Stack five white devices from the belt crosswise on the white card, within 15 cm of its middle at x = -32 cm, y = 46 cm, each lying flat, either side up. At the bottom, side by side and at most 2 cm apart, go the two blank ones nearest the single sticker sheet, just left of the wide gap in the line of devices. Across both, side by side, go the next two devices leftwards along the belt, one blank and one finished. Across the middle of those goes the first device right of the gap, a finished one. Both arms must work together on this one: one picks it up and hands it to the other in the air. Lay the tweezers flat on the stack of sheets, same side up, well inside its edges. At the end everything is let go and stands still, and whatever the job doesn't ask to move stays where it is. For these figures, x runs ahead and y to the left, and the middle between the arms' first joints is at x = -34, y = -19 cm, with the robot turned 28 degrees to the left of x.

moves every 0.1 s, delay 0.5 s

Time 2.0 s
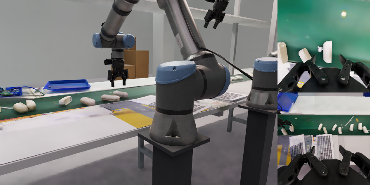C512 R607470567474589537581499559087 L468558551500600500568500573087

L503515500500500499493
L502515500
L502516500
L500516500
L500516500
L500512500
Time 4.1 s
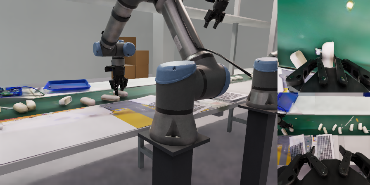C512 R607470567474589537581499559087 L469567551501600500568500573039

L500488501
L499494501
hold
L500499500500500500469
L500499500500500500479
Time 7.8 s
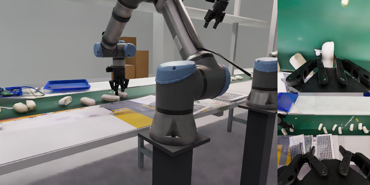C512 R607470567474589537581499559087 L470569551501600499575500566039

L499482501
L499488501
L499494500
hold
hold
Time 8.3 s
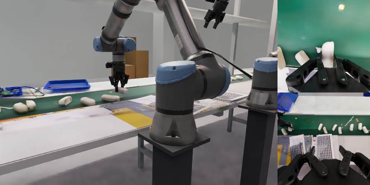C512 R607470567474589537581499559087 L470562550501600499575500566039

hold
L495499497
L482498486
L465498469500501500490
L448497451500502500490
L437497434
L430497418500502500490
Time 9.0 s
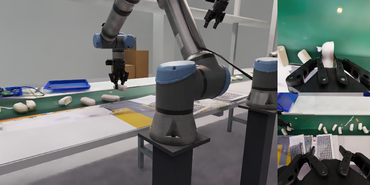C512 R607470567474589537581499559087 L469559551500600500575500566039

L431498404500503501490
L436499394500503501490
L445500386500503500490
L455501383500503500490
L468503383500503500490
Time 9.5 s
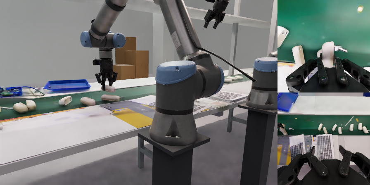C512 R607470567474589537581499559087 L446558527501600499576500565039

L481504388500503500490
L492505396
L500505408500502500490
L506505423500502500490
L509505438
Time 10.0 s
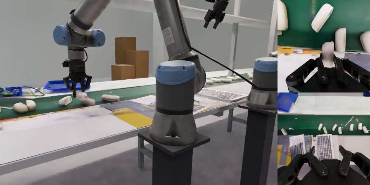C512 R607470567474589537581499559087 L422558477500600500580500560039

L509504455
L506503473
L503501489
L501501497
hold
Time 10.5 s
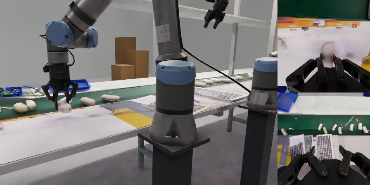C512 R607470567474589537581499559087 L422560437500600500582500558039

hold
hold
hold
L500506500
L500512500
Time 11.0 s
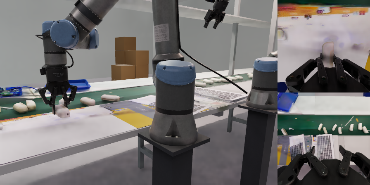C512 R607470567474589537581499559087 L423561430500600500582500558039

L500516500
L500516500
L500511500
L500508500
L500506500
L501505500500501500522
L501502500500501500522
L500500500500501500522
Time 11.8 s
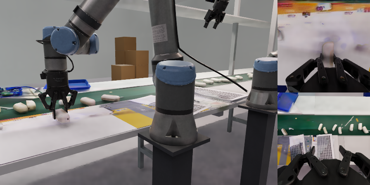C512 R607470567474589537581499559087 L423566430500600500582500558039

L500499500500500500515
L500494500
L500488500
L499484500
L499483500
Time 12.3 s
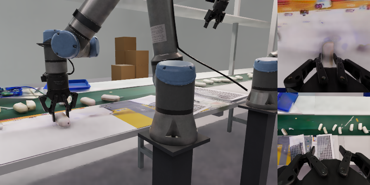C512 R607470567474589537581499559087 L423568430500600500582500557059

L499484500
L499483500
L499484500
L500483500
L500490500
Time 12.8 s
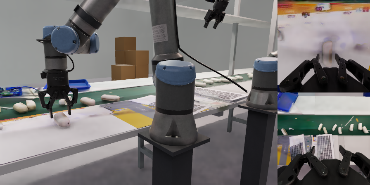C512 R607470567474589537581499559087 L423563430500600500582500557061

L500495500
hold
hold
L499500502
L498500508500498500500
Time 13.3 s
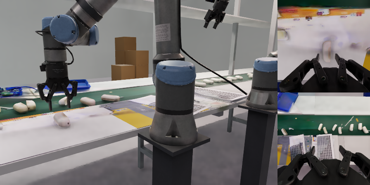C512 R607470567474589537581499559087 L423556430500600500582500557061

L497500518500496500500
L497499528500494500500
L498499538500493500500
L500500546500492500500
L502501553500490500500
L505501559500489500500
L508501565500488500500
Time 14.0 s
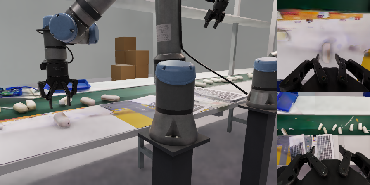C512 R607470567474589537581499559087 L422556435500600500580500561061

L513502570500488500500
L517503573500487499500
L523503574500487499500
L528504574500486500500
L533504573500487500500
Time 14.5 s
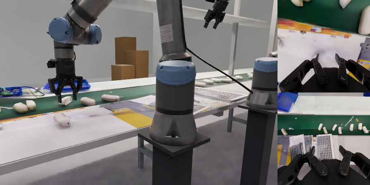C512 R607470567474589537581499559087 L424556459500600500569500572061

L536505569500487500500
L538505565500489500500
L539506559500489500500
L538505552500491500500
L535505544500491500500
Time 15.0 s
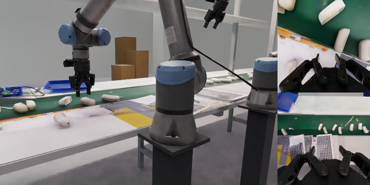C512 R607470567474589537581499559087 L434557492500600500552500585061

L531504535500493500500
L523504526500495500500
L515502515
L507502507
L502501502
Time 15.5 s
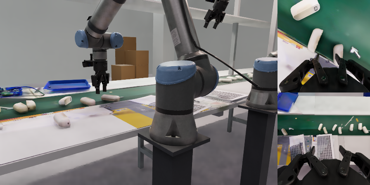C512 R607470567474589537581499559087 L451559518500600500537500593061

hold
hold
hold
L501505500
L501509500
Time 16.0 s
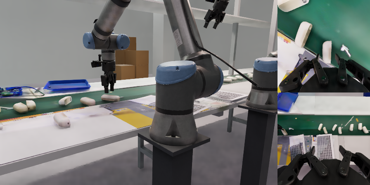C512 R607470567474589537581499559087 L457560525500600500533500594061

L500513499
L500513499
L500514499500501499500
L500513499
L500514499
L500513499
L500512499
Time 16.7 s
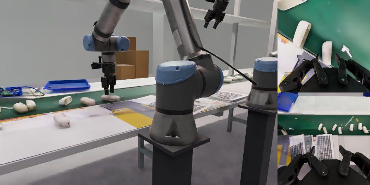C512 R607470567474589537581499559087 L458564525500600500533500594061

L500509499
L500505499500501500460
L500502499500501500460
L501501499500500500460
L500501499500500500460
